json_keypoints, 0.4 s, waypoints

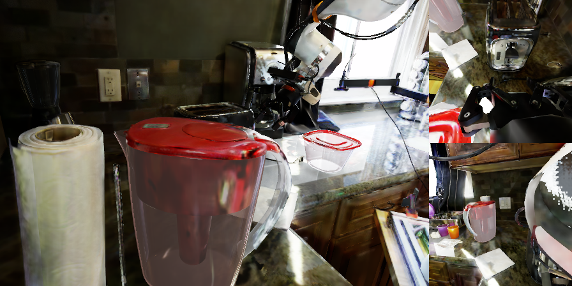R 496 -306 107, 44 55 -71, 78 -63 -1, 88. Camera 340 609 392, 32 -88 -36, -93 -36 5
{"arm": {"points": [443.2, -372.3, 191.6, 454.3, -272.0, 107.1, 538.2, -340.3, 106.3]}}

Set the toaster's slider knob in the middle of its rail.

{"done": true}
